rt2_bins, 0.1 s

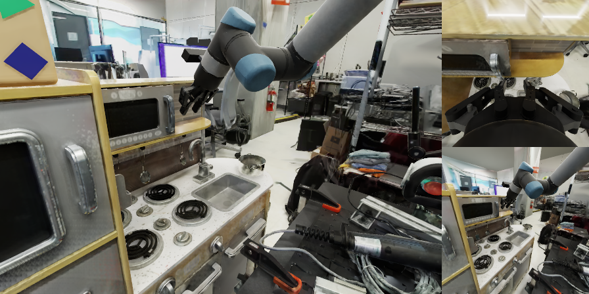R 722 -53 341, 61 0 -79, 3 -100 2, 43. Camera 198 403 473, 61 -71 -35, -75 -66 3

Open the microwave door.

0 128 128 128 128 127 128 127
